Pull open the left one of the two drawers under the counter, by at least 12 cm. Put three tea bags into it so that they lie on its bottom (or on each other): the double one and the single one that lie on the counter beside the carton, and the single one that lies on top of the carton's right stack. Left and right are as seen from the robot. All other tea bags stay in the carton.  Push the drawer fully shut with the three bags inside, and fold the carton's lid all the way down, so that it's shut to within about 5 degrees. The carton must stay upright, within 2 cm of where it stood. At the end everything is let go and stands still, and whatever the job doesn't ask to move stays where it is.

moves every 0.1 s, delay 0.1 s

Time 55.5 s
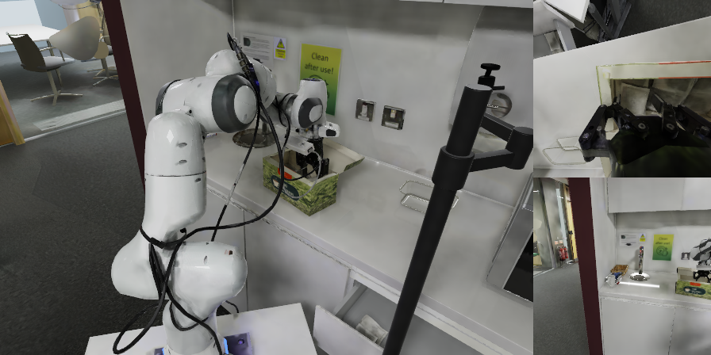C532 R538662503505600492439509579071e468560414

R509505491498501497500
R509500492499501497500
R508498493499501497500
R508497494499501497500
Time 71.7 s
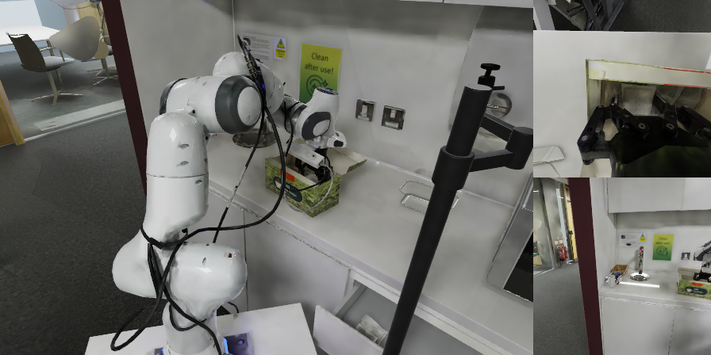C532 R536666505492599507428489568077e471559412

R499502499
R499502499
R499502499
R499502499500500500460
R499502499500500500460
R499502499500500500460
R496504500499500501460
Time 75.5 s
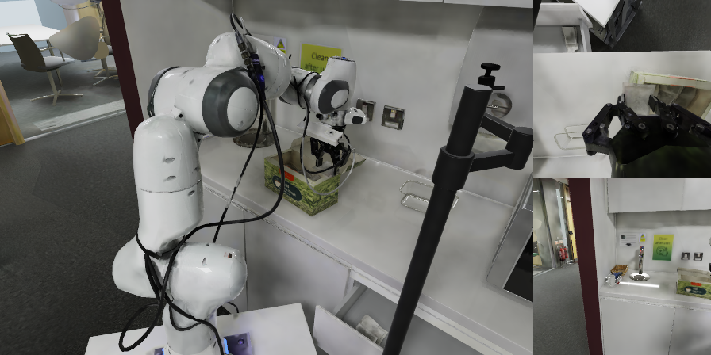C532 R547642482497600501427497569054e470551394

R520506408
R520507410
R521507411500499498490
R521508413
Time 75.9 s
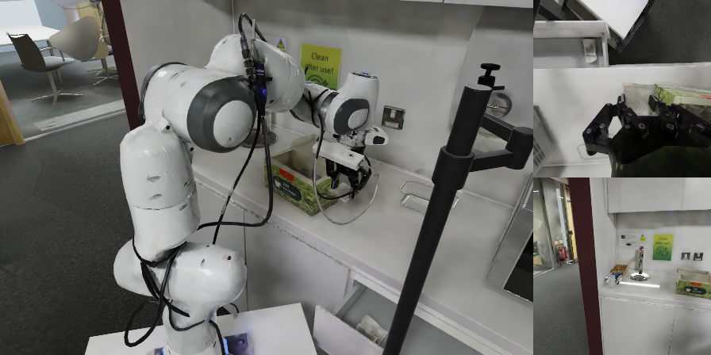C532 R556645456498600501427498569054e470547378

R521509414
R518513415
R517518416500498498490
R513525418
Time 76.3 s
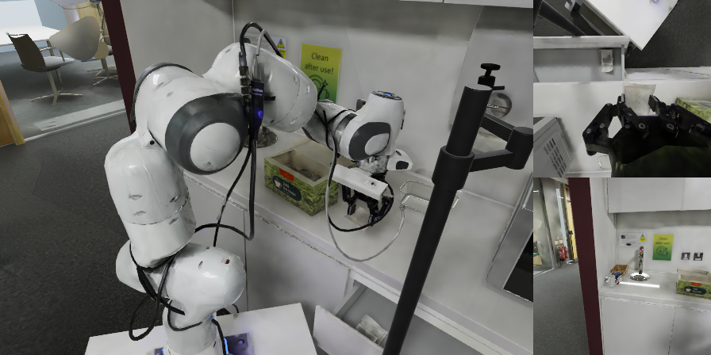C532 R563650430498600500427499568054e470547366

R510531421
R506537432
R504540442
R502544458
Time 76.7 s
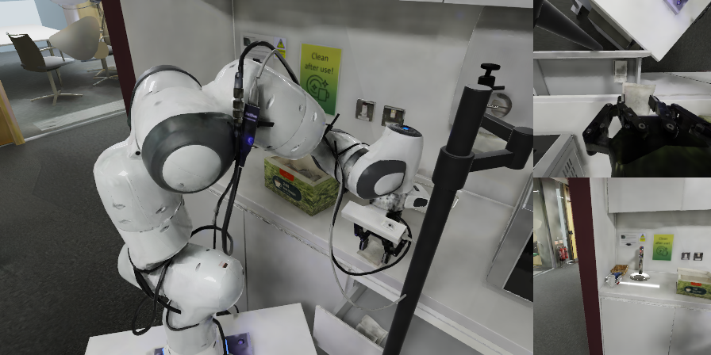C532 R566660407499600501427498568054e469547359

R503547470
R504553482e519500541
R505559490
R506563495496500500490
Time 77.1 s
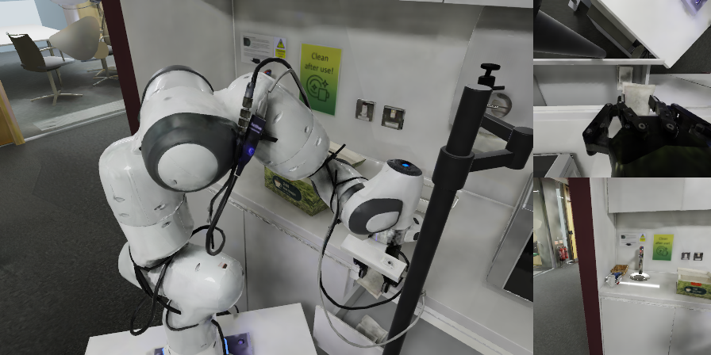C532 R565675399499600504426497567054e471548363

R508565493495500500490
R510566493494500499490
R511565493494500499490
R511566493494499499490
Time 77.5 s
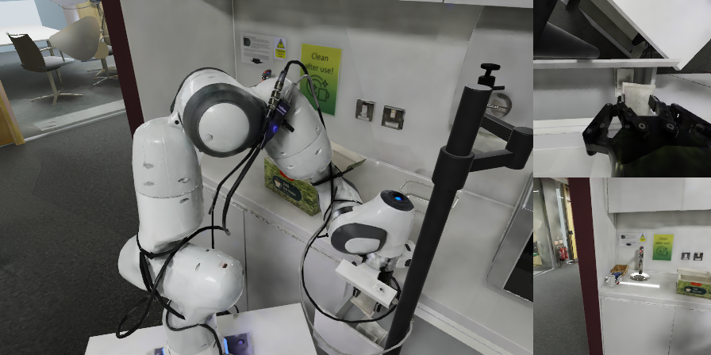C532 R564693400499600505427496568054e479550383

R512565494495499499490
R514559496496499499490
R515553499
R515540501
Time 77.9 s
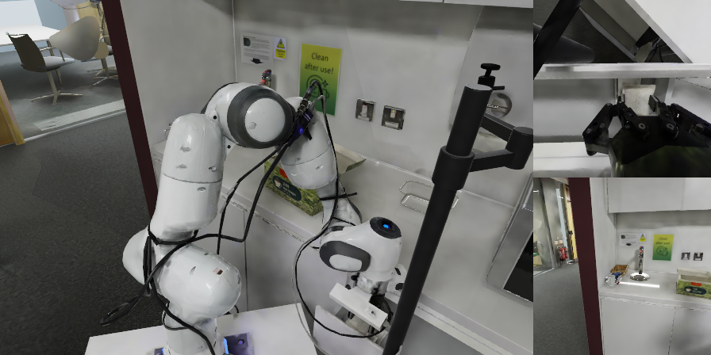C532 R563713397499600501427499568054e490560401

R515529503
R515515505
R515505506
R514499507502500499515
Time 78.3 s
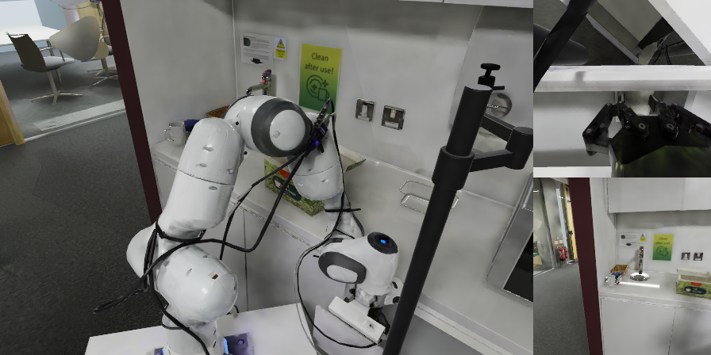C532 R563723396499600498426500568054e497567406

R513496507502500499515
R512496507502500499515
R511496506502500499510
R508497506
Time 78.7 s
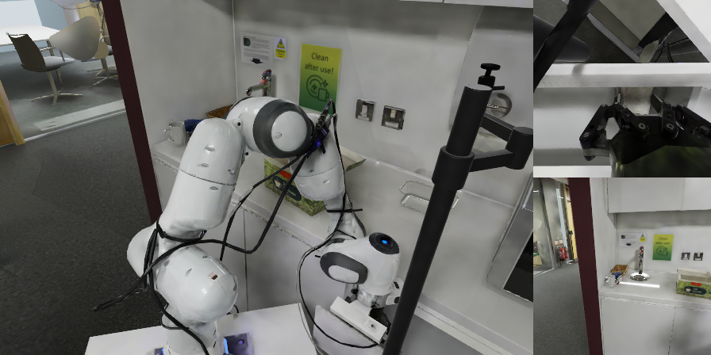C532 R565723397499600499426500568069e498567406

R505498504
R501500502
hold
hold
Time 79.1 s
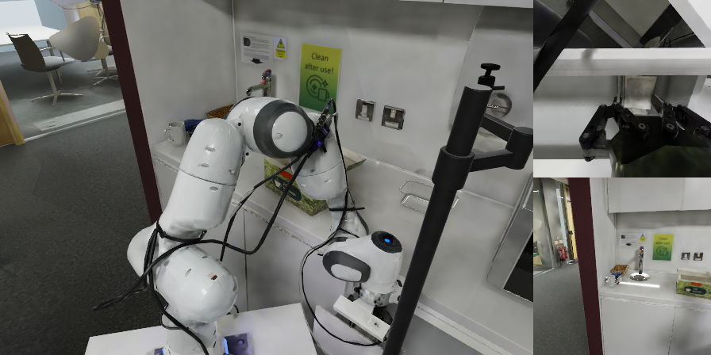C532 R567722398500600500426500568070e498567406

hold
hold
hold
hold
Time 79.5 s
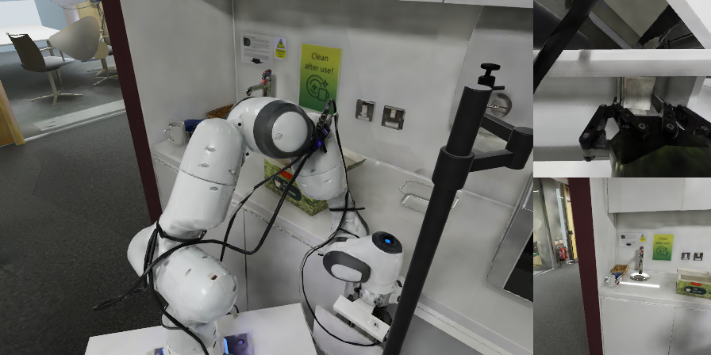C532 R567723398500600500426500568070e498567406

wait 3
R501488500
R501476500
R500453500
R498433501
R493418504
R486412506
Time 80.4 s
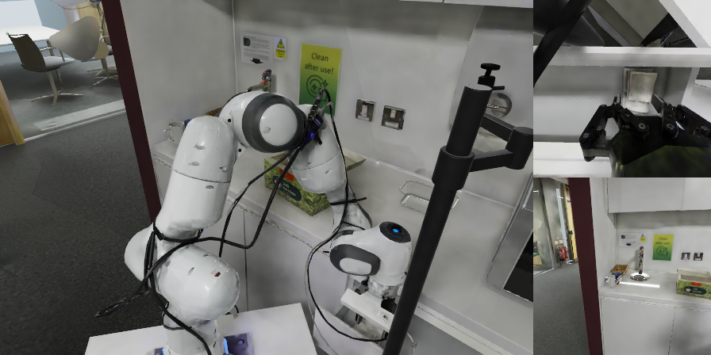C532 R571712396500600498425502566070e493563403

R471424502504502501500
R458439498505502501500
R438464491507503501500
R425482488509503501500
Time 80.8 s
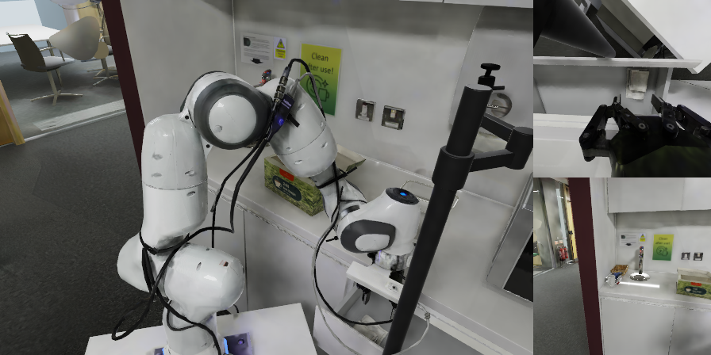C532 R570690393502600494425505566070e479551384

R416493488511502500500
R416495488512501498500
R430501494511501496500
R444508499511501495500
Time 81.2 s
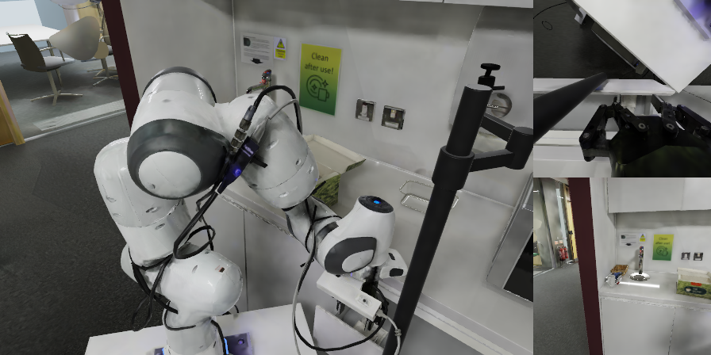C532 R550689384500600497425502567070e468548356

R463522507511501493500
R477536511510501493500
R488538514507501494500
R496535513504499495500
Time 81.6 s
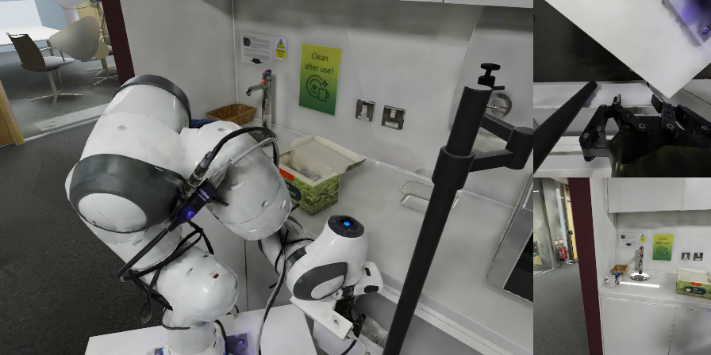C532 R540694383506599509427498568070e461549347

R505525516502499496500
R511516518502498495500
R514509521502498495500
R517504522503498495500
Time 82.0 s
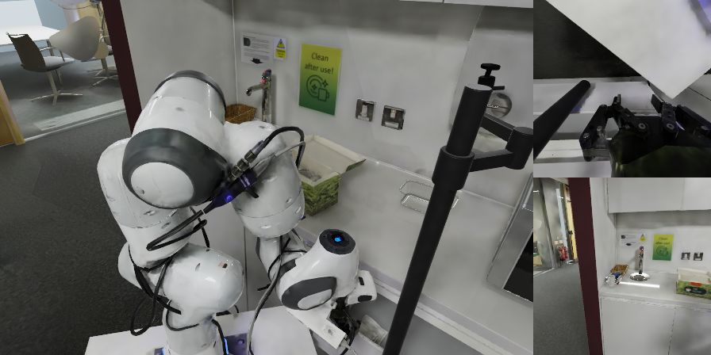C532 R541701387510599513427498568070e471548355

R524501530506499493500
R530499538509499491500
R539496550512499488500
R546495558514499487500
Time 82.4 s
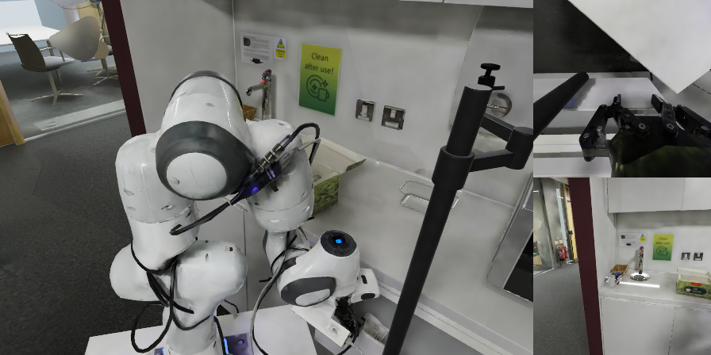C532 R546703392514598516426500568070e478549359

R550494564516500487500e552522490
R552495567518500487500
R547498563517500489500
R541501558515500492500
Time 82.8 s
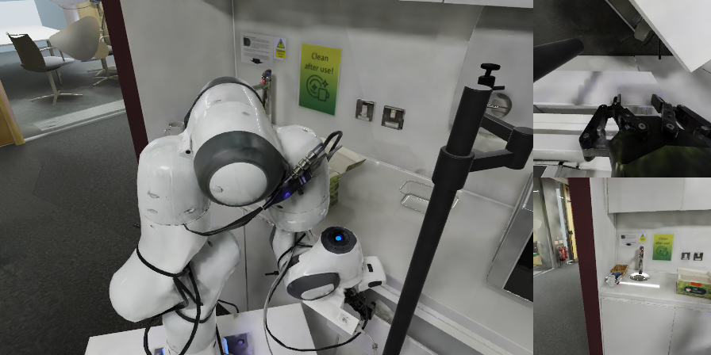C532 R558701404527593525426503567070e488553360

R531503547512500495500
R523504538509500497500
R517505531507499498500
R514505527506499498500
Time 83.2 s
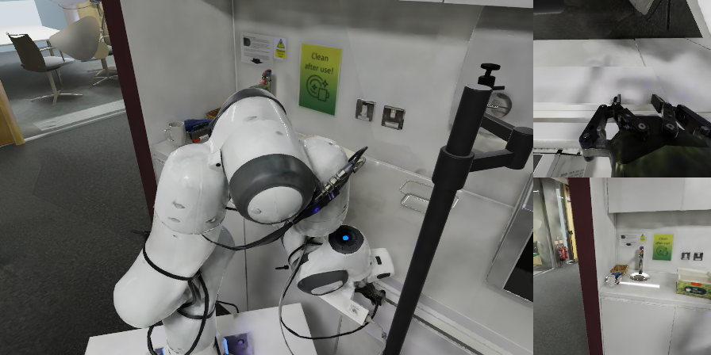C532 R567700414532589533427501568070e497557358

R513505525505499498500
R513505525504499498500
R513505526504499498500
R514504526503499499500
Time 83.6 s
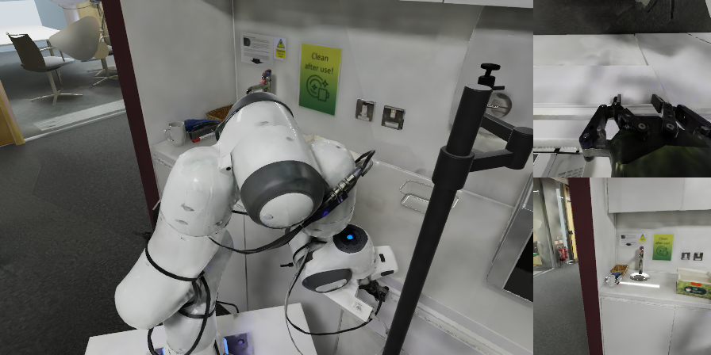C532 R571700418533588535426501568070e500559359

R514504526503499499500
R514504526503499499500
R511504523503499499500
R507504519
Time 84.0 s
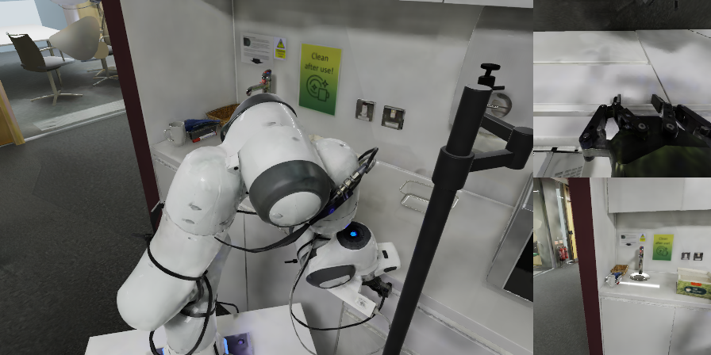C532 R574700421533588535426501568070e502560361

R506504518
R506504518503500500500
R506504518503500500500
R506503518503500500500
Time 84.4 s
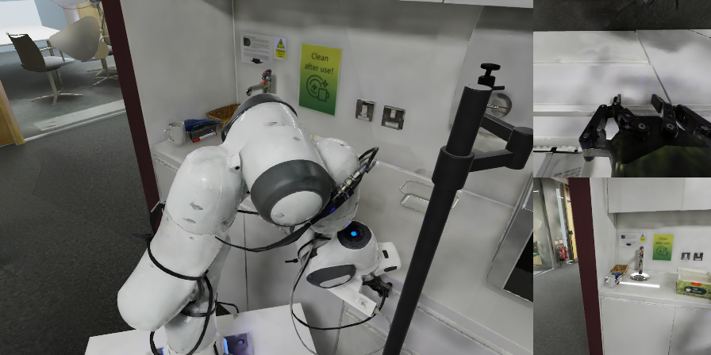C532 R574700421533588535427501568070e502560361

R506503518503499499500
R506503518503499499500
R498502510503499499500
R491501501503499499500
R479498489503500500500
R467495477503500500500
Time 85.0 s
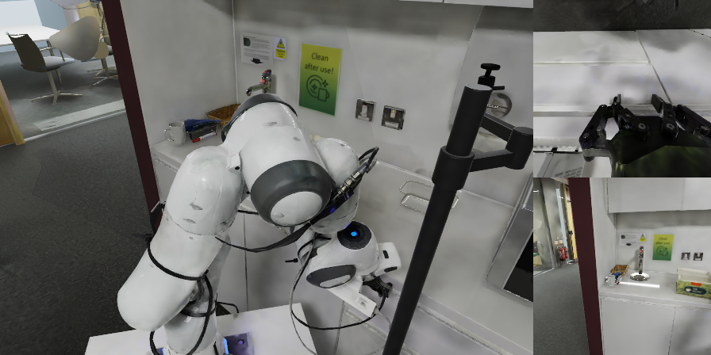C532 R574700421533588535427500568070e501560360

R466477479503501504500
R469458486502503509500
R475436498501506515460e418472467
R480420504499508519460e410476467
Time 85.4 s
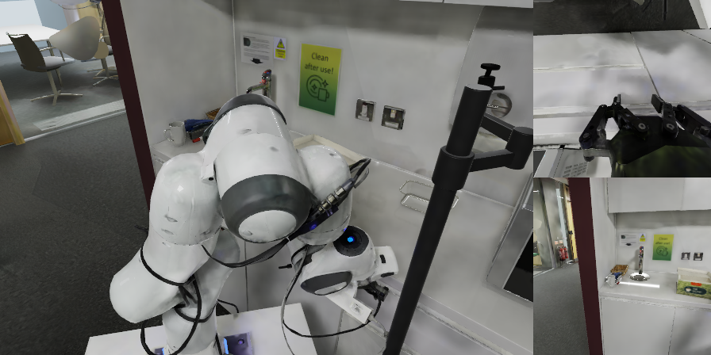C532 R568694416531587539428495569068e493557350

R482413511499510523460e418483468
R486405516499512526469e429491467
R493404525502515528478e450496473
R498406533505517528487e471500478
